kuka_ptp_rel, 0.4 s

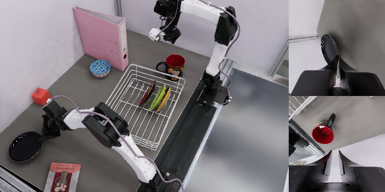R joints -6 87 88 -83 -6 -75, 278 -354 213, 13 9 -99, 93 -36 9, 24. L joints -3 128 89 -3 -18 51, 563 350 48, 71 26 -66, -43 -58 -69, 5. Camera -107 614 1031, 31 -55 -78, -87 -49 0

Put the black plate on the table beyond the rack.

R: GRIP(23.4)
L: PTP_REL {A1 0.15, A2 2.63, A3 -1.63, A4 4.93, A5 -0.12, A6 0.14}
L: GRIP(0.0)
